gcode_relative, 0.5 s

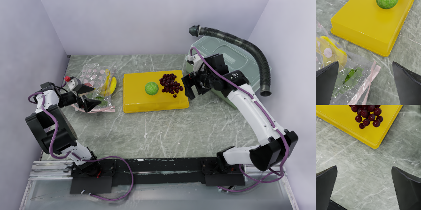R 289 -161 248, 57 37 -74, 56 -83 2, 88. L 311 302 170, 51 -84 -19, -85 -52 2, 87. Camera -206 22 942, 51 -2 -86, -2 -100 1

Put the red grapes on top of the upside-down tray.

T1 G91 G1 X0.9 Y0.2 Z-0.6 A0.0 B0.1 C-0.1 S88.2
T2 G91 G1 X0.0 Y0.0 Z0.0 A0.0 B0.0 C0.0 S88.2
